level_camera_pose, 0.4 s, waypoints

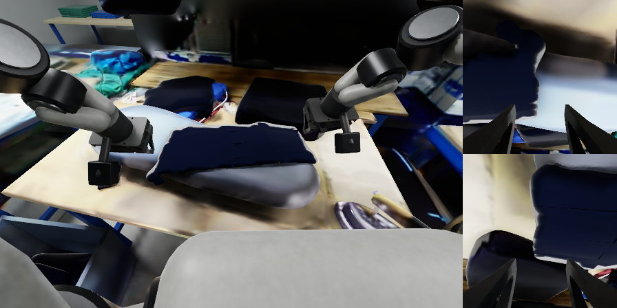R 224 305 374, -3 94 33, -99 0 -11, 47. L -221 303 299, 2 94 34, -100 0 6, 47. Base. Camera 492, 0 73 68, 100 1 0
R556576343497594533401500489047 L445576325502594534400500506047 B500500500

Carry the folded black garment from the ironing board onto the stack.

R556576343497594533401501489046 L445576325502594534400500506046 B519495507
